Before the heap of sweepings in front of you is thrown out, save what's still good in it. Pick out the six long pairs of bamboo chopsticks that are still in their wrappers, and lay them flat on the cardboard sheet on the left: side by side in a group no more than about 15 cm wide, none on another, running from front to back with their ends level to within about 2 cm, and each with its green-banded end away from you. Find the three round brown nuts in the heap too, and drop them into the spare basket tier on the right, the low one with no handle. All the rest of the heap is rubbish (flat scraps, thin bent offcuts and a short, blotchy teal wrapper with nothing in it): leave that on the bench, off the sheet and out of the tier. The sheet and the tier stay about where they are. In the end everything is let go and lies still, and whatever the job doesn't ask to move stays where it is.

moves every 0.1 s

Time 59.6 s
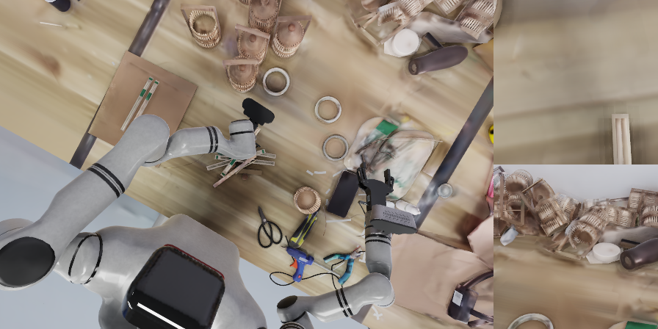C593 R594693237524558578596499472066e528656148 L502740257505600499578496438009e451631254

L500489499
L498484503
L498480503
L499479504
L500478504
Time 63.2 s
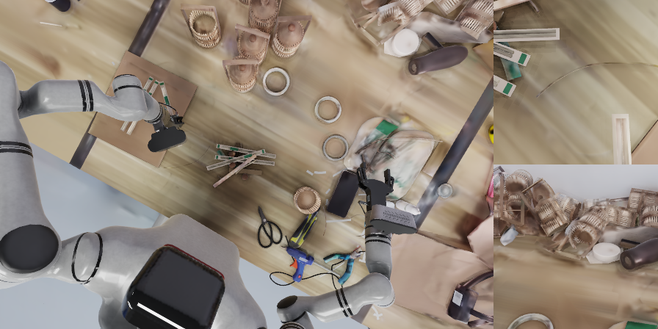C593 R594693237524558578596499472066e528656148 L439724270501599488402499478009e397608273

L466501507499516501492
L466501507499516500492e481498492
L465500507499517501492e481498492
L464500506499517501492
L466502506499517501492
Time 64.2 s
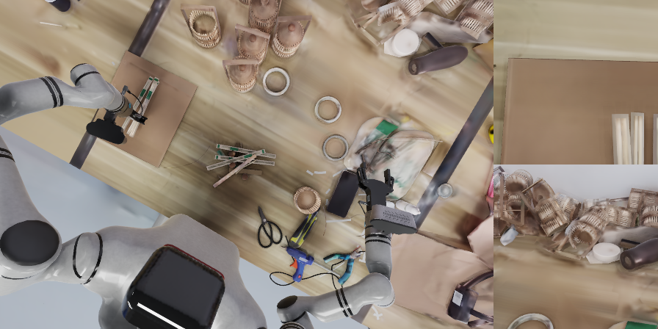C593 R594693237524558578596499472066e528656148 L407731277491599488412497547009e386608268

L496527498499510500492
L501523497e504524493
L501515497e501518493
L500508495
L500503498500500500515
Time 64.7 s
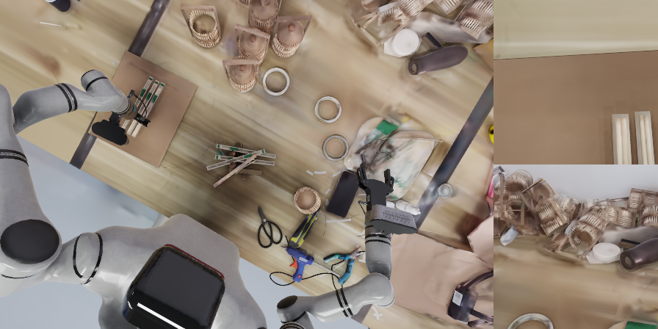C593 R594693237524558578596499472066e528656148 L407739277490599488414498552010e388616266

L499502499500500500515
L500501498500500500512
hold
hold
hold
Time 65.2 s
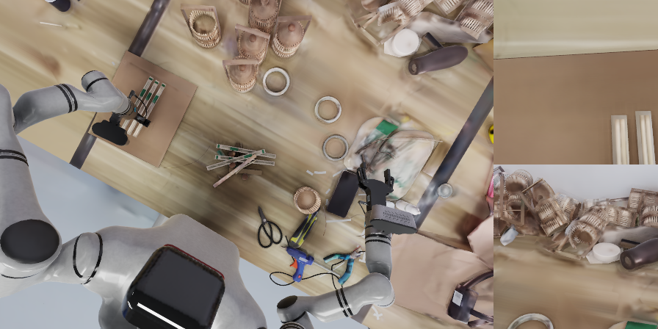C593 R594693237524558578596499472066e528656148 L407739276491599489414498552023e387615266

hold
L499488500
L500476500
L500460502
L504449501
L501467503
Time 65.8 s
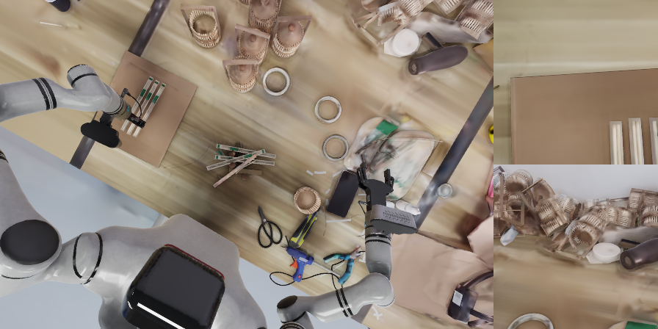C593 R594693237524558578596499472066e528656148 L409724275491599488414498552023e384605267

L497490505
L499499502
hold
hold
L500499501502476503500
L500500500504453506500
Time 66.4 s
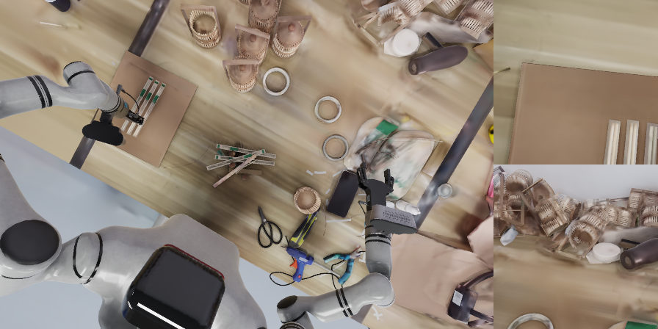C593 R594693237524558578596499472066e528656148 L408722276490599488404494527023e383603267

L501500500505448506500
L500500499505448506500
L509500491504464504500
L518499484503479502500
L523499480502483501500
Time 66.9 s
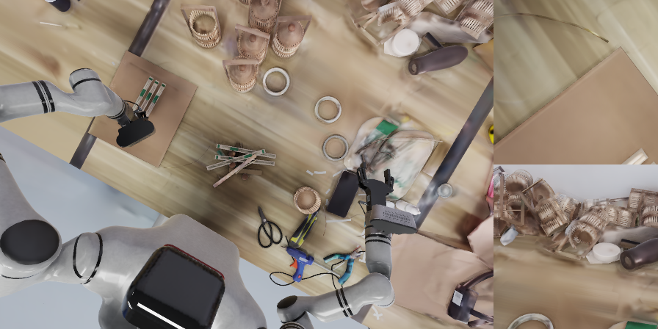C593 R594693237524558578596499472066e528656148 L413722271491599489412487455023e383604267

L524498482502484501500
L524498481502484501500
L524499482503484501500
L524499482503484501500
L524499481503484500500
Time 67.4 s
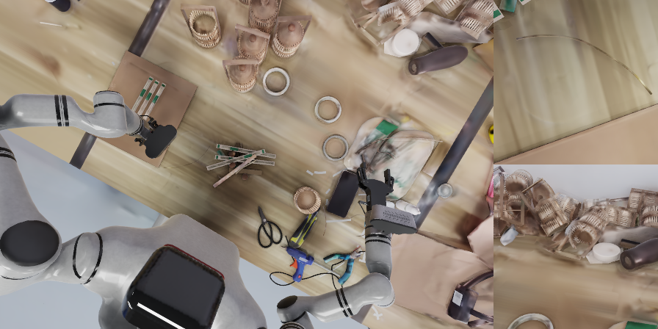C593 R594693237524558578596499472066e528656148 L424721262491599491433488427023e387609269

L525498481503484500500
L524498481502484500500
L525498481502484500500
L524499481503483500500
L526499480503483500500
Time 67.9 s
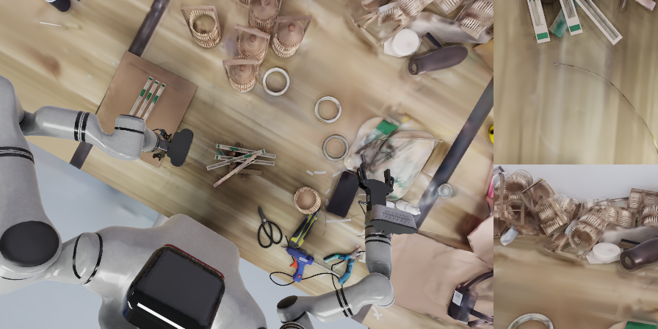C593 R594693237524558578596499472066e528656148 L435720252492600494462492408023e393617268

L526498480502484500500
L526498480502484499500
L525498480502483499500
L525498479502483499500
L526498479502484499500
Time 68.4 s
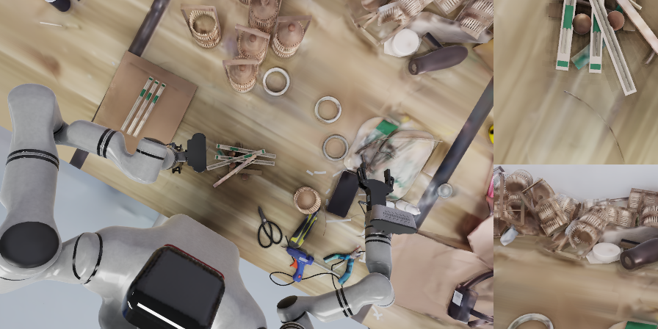C593 R594693237524558578596499472066e528656148 L447719243494600496496496400023e403628266

L524498481502485499500
L521498484501488499500
L517498486501490499500e519509496
L510499492501494500500e512504499
L508499495500497500500
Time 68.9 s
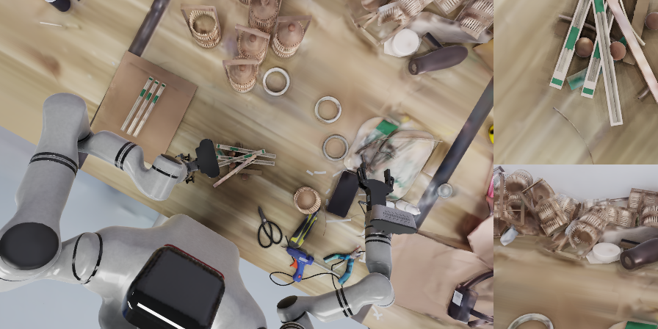C593 R594693237524558578596499472066e528656148 L455719236495600498515498401023e412634263

L508500495501494500500
L508500494501495499500
L507499494500496499500
L506499495500496500500
L507499495500496500500
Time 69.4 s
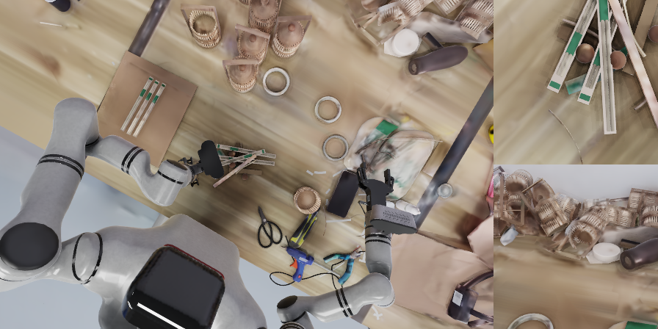C593 R594693237524558578596499472066e528656148 L458718234495600498525499403023e415637261

L507499495501496500500
L505500496501497500500
L503500498
hold
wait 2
L512509504
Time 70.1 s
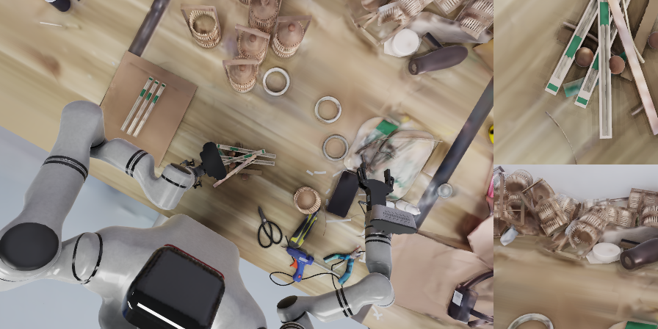C593 R594693237524558578596499472066e528656148 L460719233495600499528500404023e418638260

L523518507
L527522506
L526523505
L519527503
L513531500
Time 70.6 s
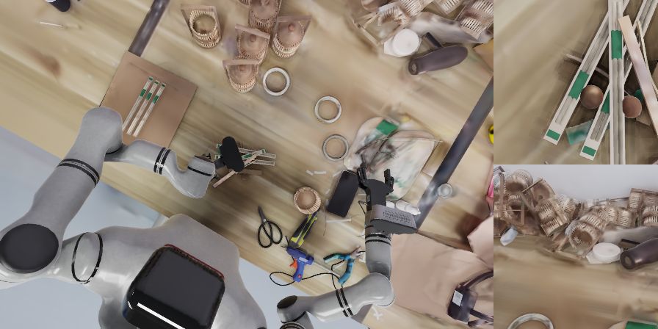C593 R594693237524558578596499472066e528656148 L470732237495600499528501404023e425641257

L505524498
L501516497
L500509498e500498502
L500504499e501496504
L501501501500500499477
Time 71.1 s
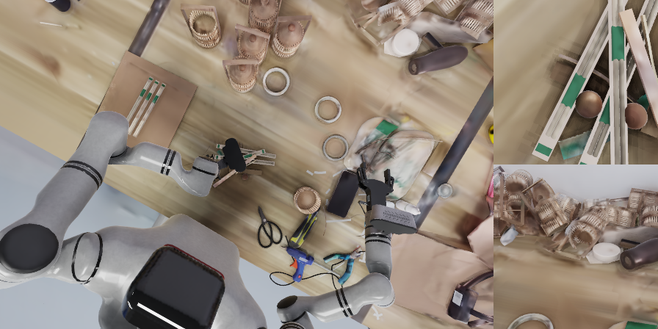C593 R594693237524558578596499472066e528656148 L471738236495600498528500404017e427642255

L499501502500499499477
L499500501500500500489
L500500501500500500492
L500500500500500500492
L500500500500500500492
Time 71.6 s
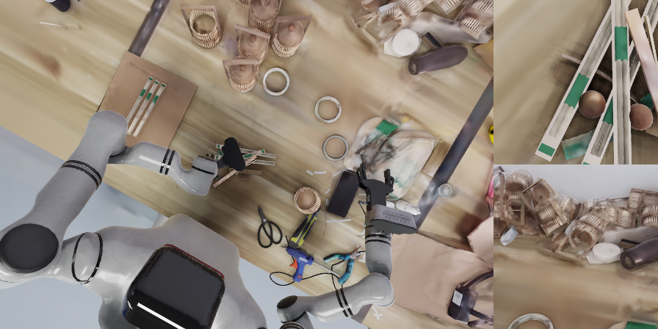C593 R594693237524558578596499472066e528656148 L471738236496600498528500404009e426641256

L499495500500498500492
L499491501500496500492
L498486502500493500492
L496483503500490500492
L495481503500489500492
